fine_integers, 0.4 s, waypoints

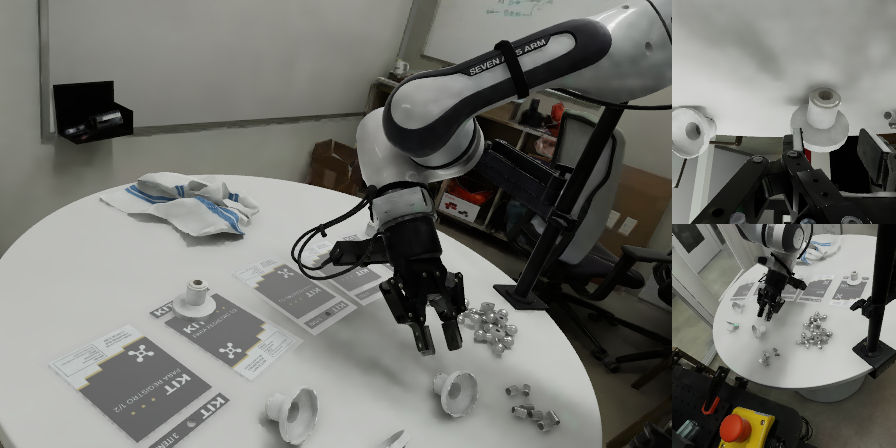R 459 -58 58, -70 34 -63, -44 -90 0, 45. Camera 380 460 403, 43 -81 -41, -80 -55 25
45898,-5800,5825,-26010,6028,12401,4527

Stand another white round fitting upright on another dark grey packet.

43827,-5044,2702,-25918,6255,12401,4600
